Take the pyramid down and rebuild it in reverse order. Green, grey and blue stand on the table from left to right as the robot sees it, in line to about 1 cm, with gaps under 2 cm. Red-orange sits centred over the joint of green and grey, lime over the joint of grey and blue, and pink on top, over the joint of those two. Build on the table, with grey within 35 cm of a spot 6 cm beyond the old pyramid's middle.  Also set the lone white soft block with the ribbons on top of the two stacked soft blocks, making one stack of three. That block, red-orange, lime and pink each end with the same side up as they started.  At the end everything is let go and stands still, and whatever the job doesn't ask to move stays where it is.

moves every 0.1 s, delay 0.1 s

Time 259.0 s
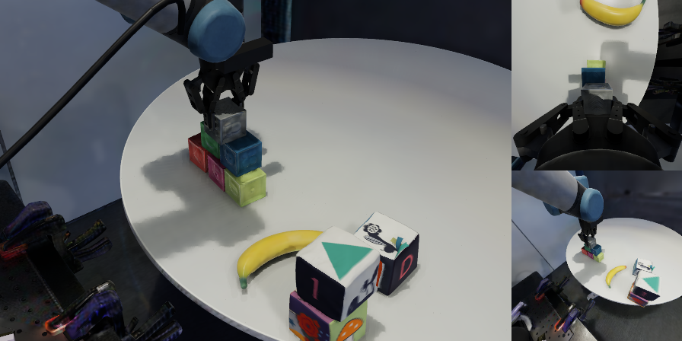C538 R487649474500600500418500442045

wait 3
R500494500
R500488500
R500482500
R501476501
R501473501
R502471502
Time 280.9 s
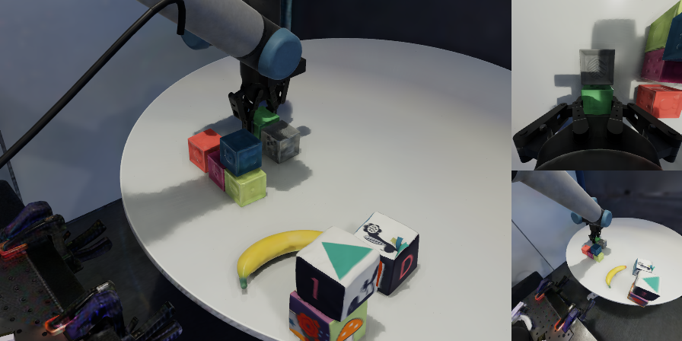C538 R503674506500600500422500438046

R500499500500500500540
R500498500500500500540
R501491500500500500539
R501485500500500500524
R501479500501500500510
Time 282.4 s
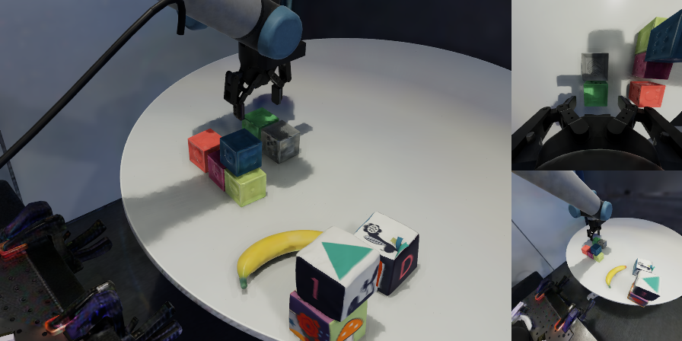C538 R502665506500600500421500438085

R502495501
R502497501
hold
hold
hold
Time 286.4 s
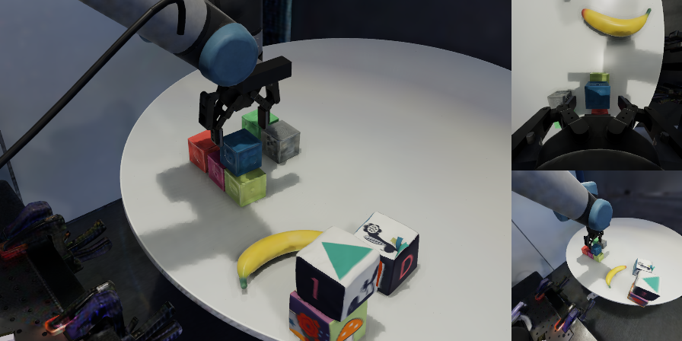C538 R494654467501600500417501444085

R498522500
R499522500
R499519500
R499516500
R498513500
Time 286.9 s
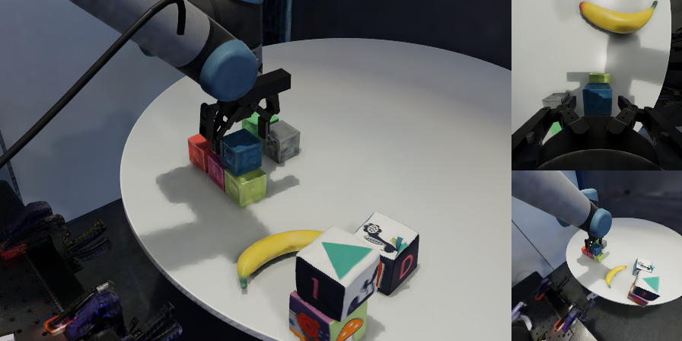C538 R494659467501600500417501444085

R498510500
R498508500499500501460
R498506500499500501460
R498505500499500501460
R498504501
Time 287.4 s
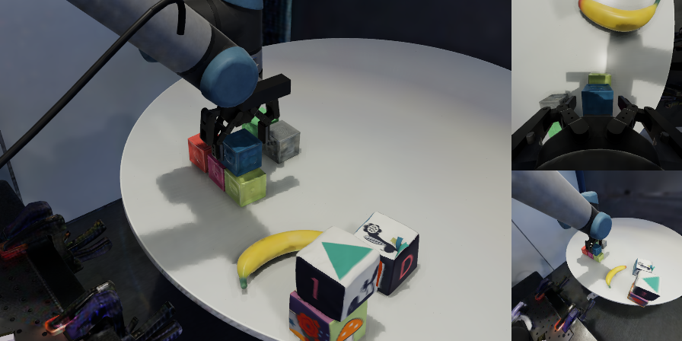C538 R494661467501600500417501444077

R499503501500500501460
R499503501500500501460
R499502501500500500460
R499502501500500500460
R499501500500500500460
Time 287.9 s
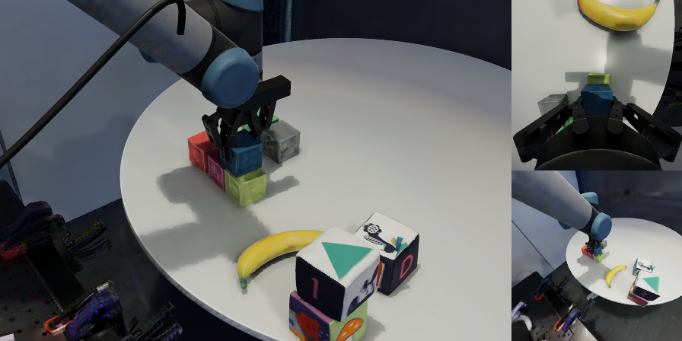C538 R494662467500600500417500444045

R499501500500500500460
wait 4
R499495500
R499489500
R499483500
R499478500
R500475500
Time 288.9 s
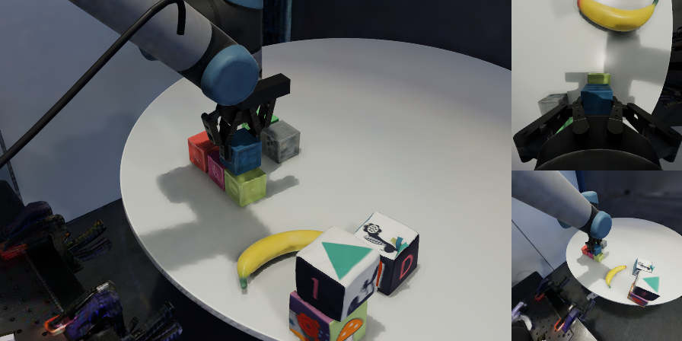C538 R494660467500600499417499444045

R501473500
R501478501
R501483501
R501489501
R501492501
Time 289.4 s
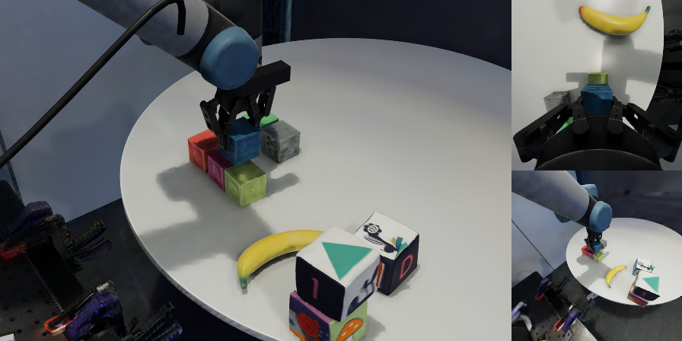C538 R494654467499600499417499444045

R502494501
R502495501
R501497500
hold
hold
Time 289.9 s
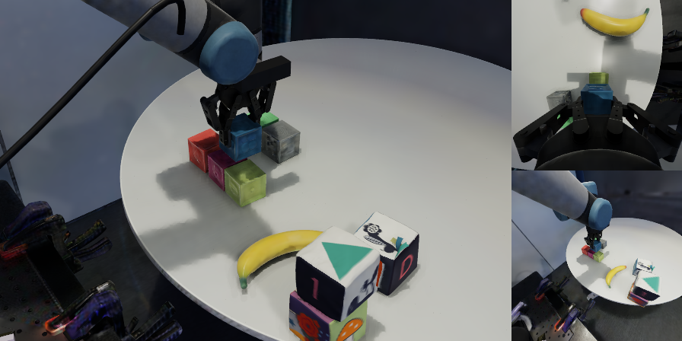C538 R494653467500600500417500444045

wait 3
R505502502
R510503505
R515503508500499501490
R519504509
R521504510
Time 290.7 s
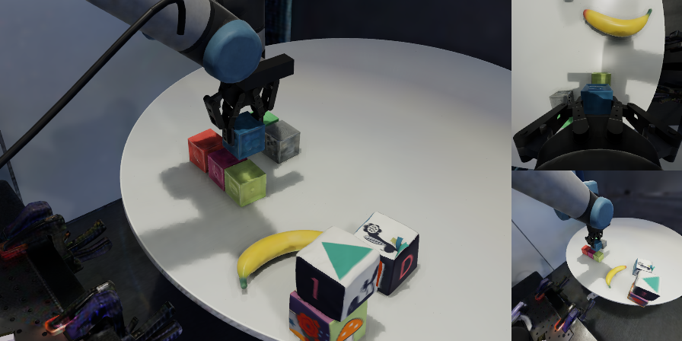C538 R496653469500600500417500444045

R522505511500498501490
R522505511
R522505511
R522505511500498500490
R522505511
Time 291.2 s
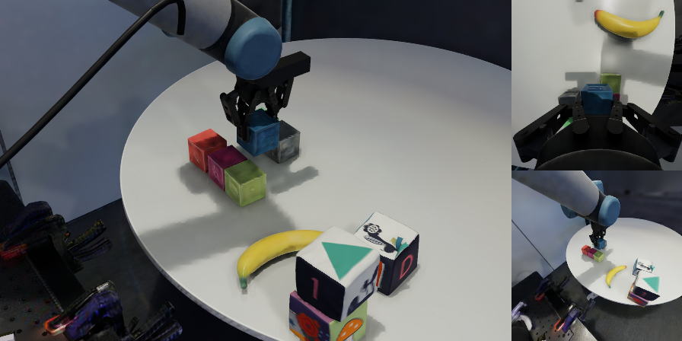C538 R503654472500600500418500442045

R522505511
R522505511500498500490
R523505511
R523505511499498501490
R523505511
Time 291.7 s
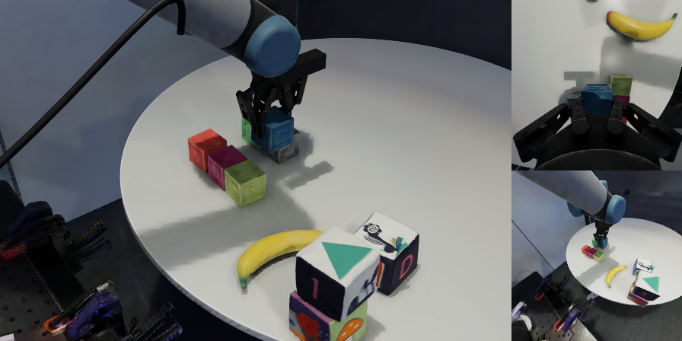C538 R509654475501600501420501441045

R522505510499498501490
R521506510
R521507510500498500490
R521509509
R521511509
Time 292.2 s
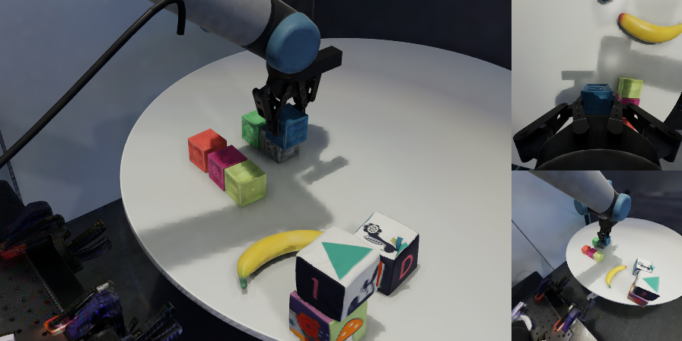C538 R516655479501600500421501439045

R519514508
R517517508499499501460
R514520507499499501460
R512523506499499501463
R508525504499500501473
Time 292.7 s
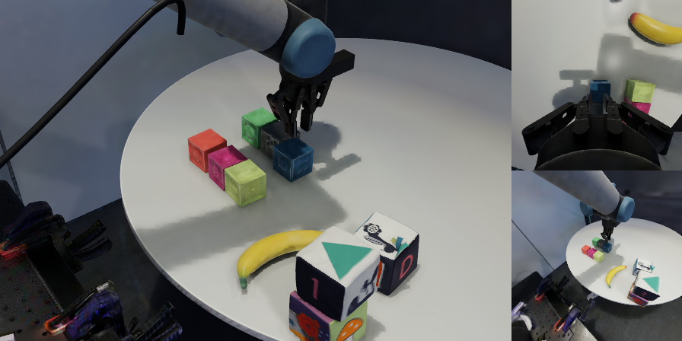C538 R521659481500600500421500438013

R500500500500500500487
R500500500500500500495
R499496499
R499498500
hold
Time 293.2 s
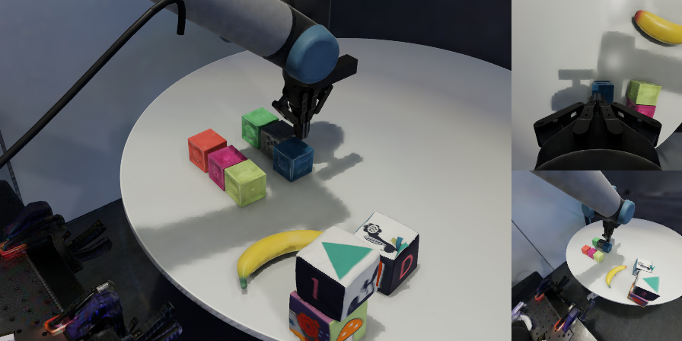C538 R522660481501600500421501438001

hold
hold
R499499500500500501540
R499499500499500501540
R500499500499500501540
R500498500500500500540
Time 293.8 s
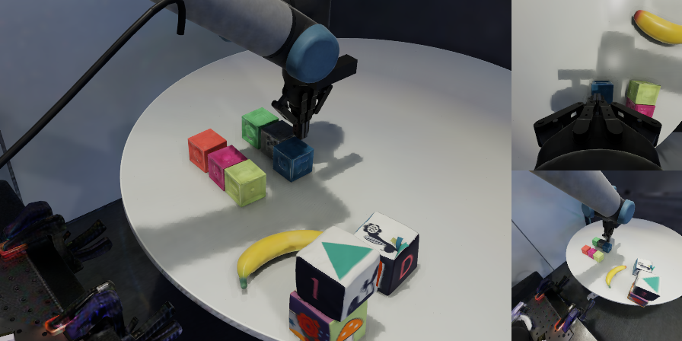C538 R521660481500600500421500438009

R501499500500500500540
R501500500500500500540
R501500500500500500540
R501500500500500500540
R498505499500500500540
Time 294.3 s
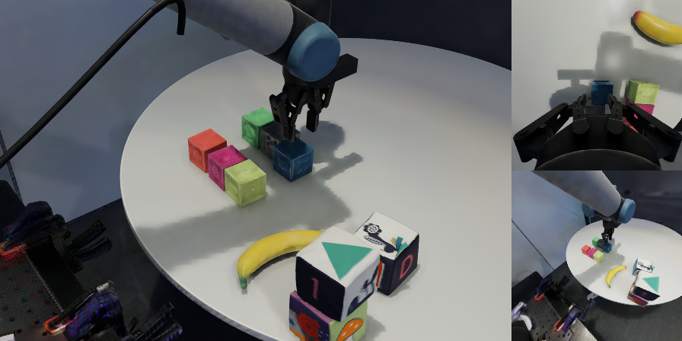C538 R521660481500600500421499438056

R495511498500500500530
R492516497500501500515
R491518496500501500505
R491521496
R491522496
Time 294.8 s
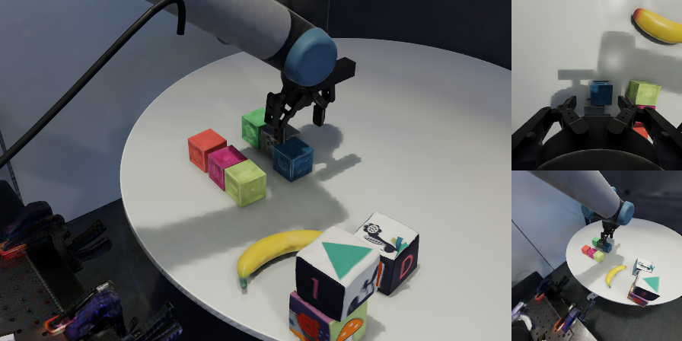C538 R520662481500600500421500439085

R492524497
R493526497
R494528498
R494525498
R495524499
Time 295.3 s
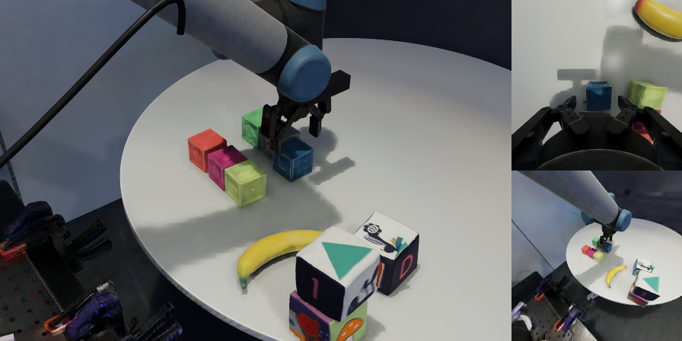C538 R519668480500600500421500439085

R496522499
R496520499
R497518499
R497514499
R497512499
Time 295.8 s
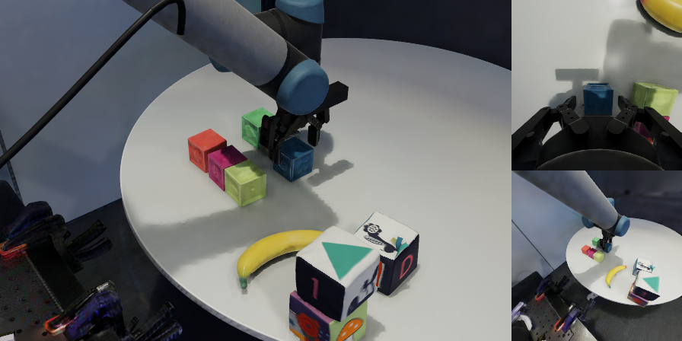C538 R519673480500600500421500439085

R497509499500500501460
R497507499500500501460
R497506499500500501460
R497506499
R497505499499500501460
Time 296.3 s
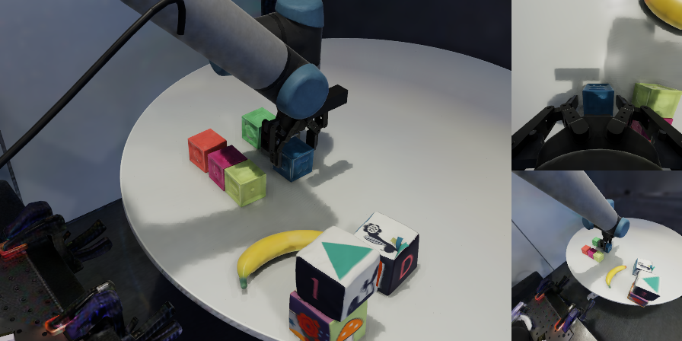C538 R519674480500600500421500439062

R498504499499500501460
R499502499499500500460
R499502499499500500460
R498503499500500500460
R498503499500500500460
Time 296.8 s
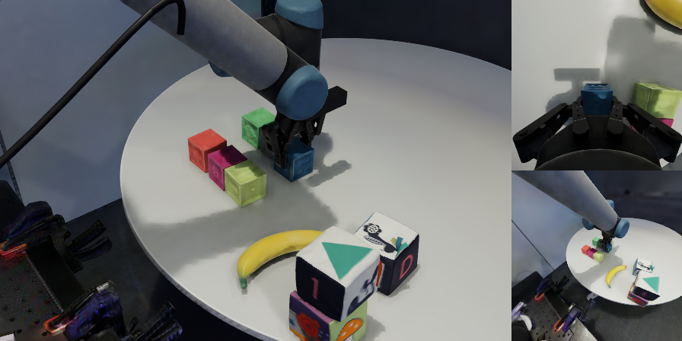C538 R518675480500600500421500439046

R498503499
R498502499
R498502499
R498502499
R498496499
R498490499
R498484499
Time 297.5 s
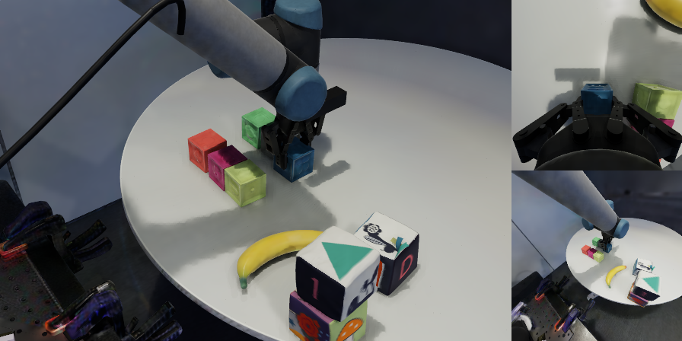C538 R518674480501600500421501439046

R499479499
R500475500
R501472501
R502476501
R503481501
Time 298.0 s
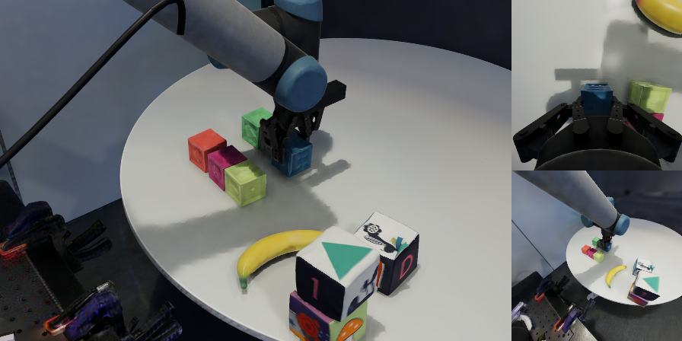C538 R517670479499600500421499439046

R503485501
R503489502
R503491502
R503494501
R502497501
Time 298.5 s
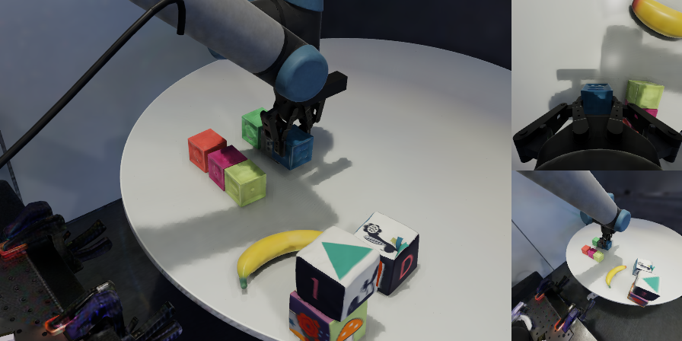C538 R518666480500600500421500439046

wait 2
R500502500
R499503499
R499503499
R499502499
R499503499
R499503499
R499502499
R502504501
R506506503
R509508505
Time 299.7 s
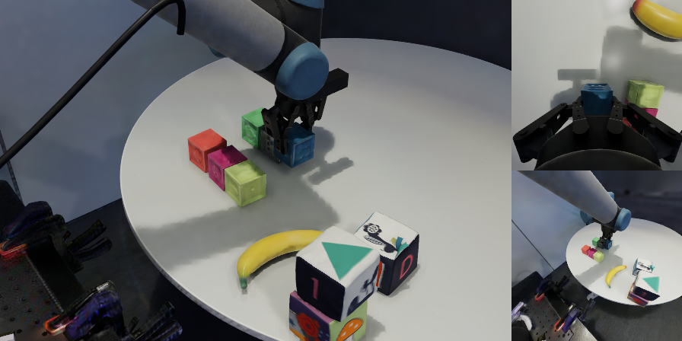C538 R519667480500600500421500439046

R511510506
R511512506500499500490
R510513505
R508514504
R506515503
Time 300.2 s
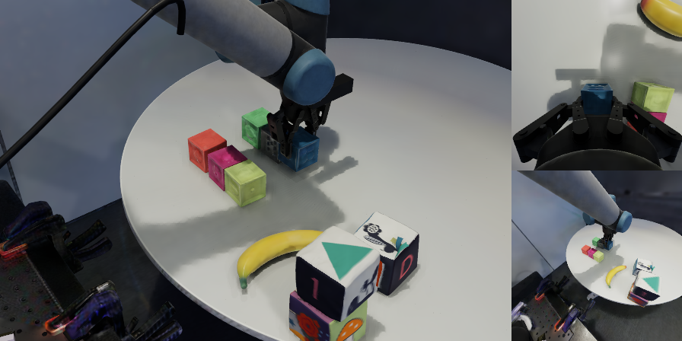C538 R521670481500600500421500438046

R504513502
R503511501
R502508501
R502506501
R502504501
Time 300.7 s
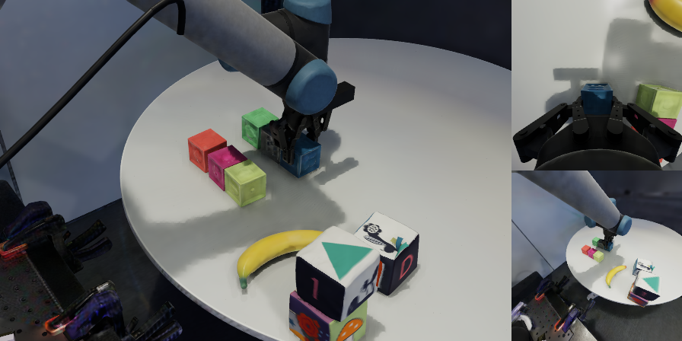C538 R522674481500600500421500438046

R501502501
R501500501500500500540
R501499501500500500540
R501498501500500500540
R501497501500500500540
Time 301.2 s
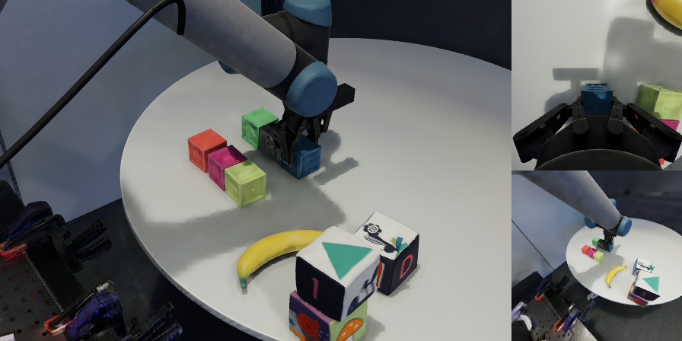C538 R522674482500600500421500438053

R501491501500500500539
R501486501500500500524
R500480500500500500510
R501475501
R501472501
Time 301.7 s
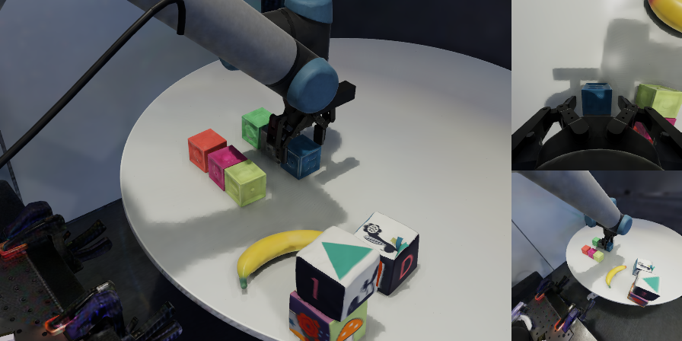C538 R522672481499600500421499438085

R501474501
R501479501
R501484501
R501489501
R501492501
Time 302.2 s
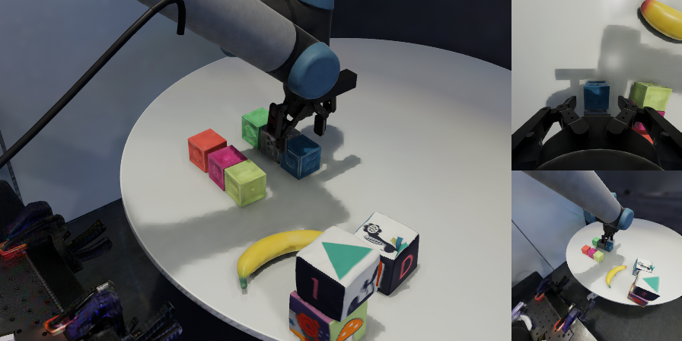C538 R522667481499600500421499438085

R501494501
R501496501
R501498501
hold
hold
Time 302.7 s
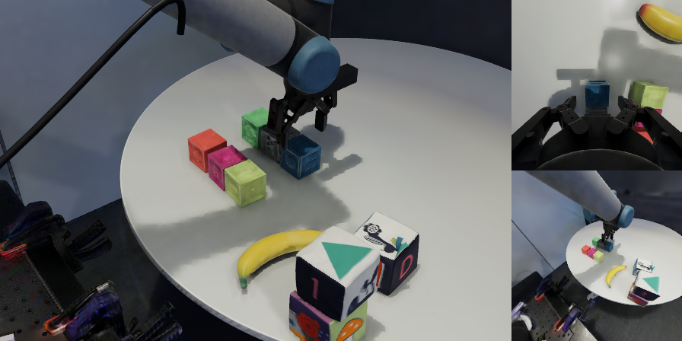C538 R522665482500600500421500438085

hold
R499502500
R499502500
R499502500
R499502500
R499502500
R499502499
R486502503
R454502511
R412502518500499500500
R375501520500498500500
R392500515
R386500509
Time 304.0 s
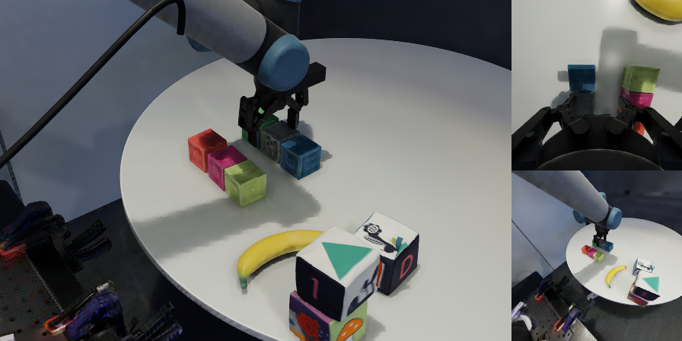C538 R498666487500600500422500437085

R406500504
R432499501
R456498500
R476498499
R489498500
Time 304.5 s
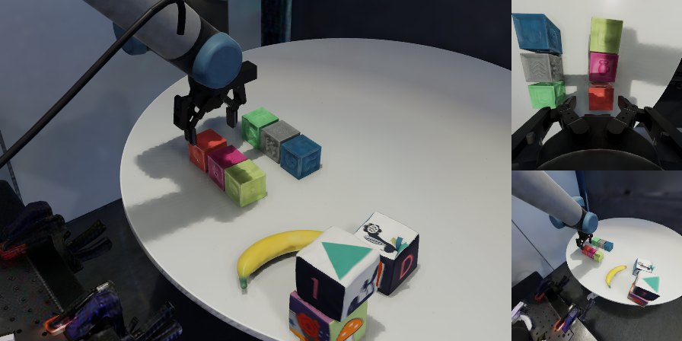C538 R478666487500600500422500437085

R496498500
R501498500
R504499500
R505499500
R505500500
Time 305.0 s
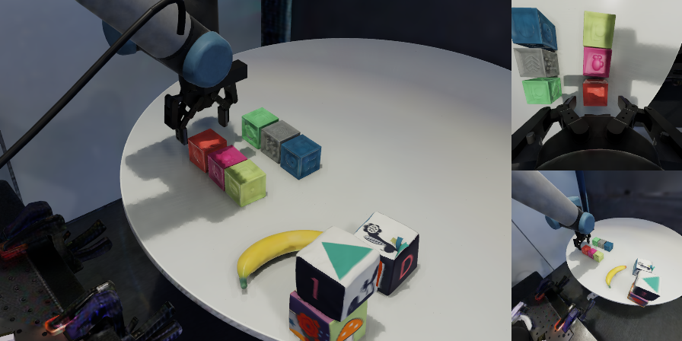C538 R476666487500600500423500437085

R504500500
R503500500
R502501500
hold
R500502500
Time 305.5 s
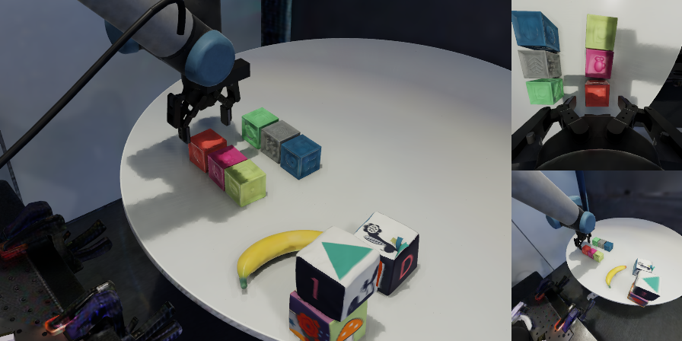C538 R478665487500600500422500437085

R499502500
R499502500
hold
hold
hold
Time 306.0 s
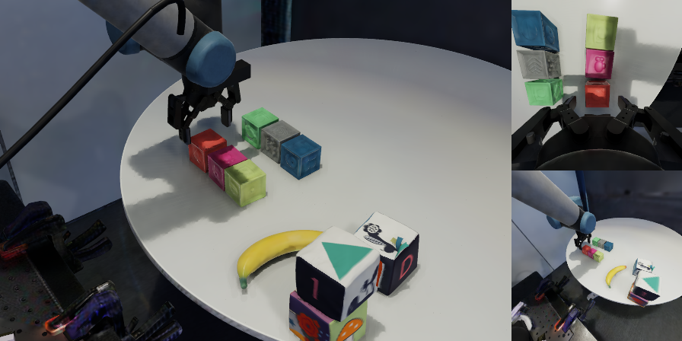C538 R478666487500600500422500437085

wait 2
R500504500
R500508499
R501512499
R501515499
R501517499
R501517499
R500518498
